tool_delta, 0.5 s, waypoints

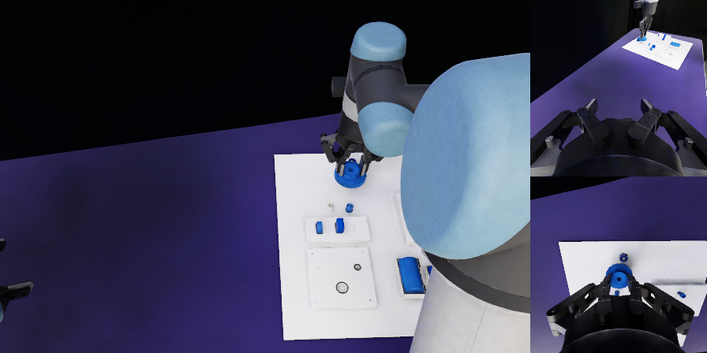R 165 742 571, 0 100 -1, 100 0 3, 31. L -373 665 325, 57 64 51, 66 0 -75, 85. Camera 803, 0 81 59, 100 0 0

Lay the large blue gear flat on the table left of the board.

R503498495500501500495 L500500501500500500501
